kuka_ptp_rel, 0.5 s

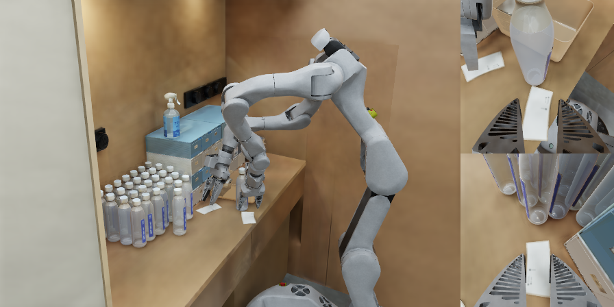R joints -43 -33 -26 -102 -3 -58 41, 490 -142 50, 31 35 -88, 75 -67 0, 47. L joints -36 10 147 -111 -98 1 30, 298 -95 53, 16 -44 -88, -94 -34 0, 75. Camera 124 1776 991, 13 -93 -34, -99 -14 0

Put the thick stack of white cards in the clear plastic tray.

R: PTP_REL {A1 1.51, A2 2.91, A3 -1.91, A4 6.91, A5 -0.40, A6 4.20, A7 -2.41}
R: GRIP(63.6)
L: GRIP(76.3)
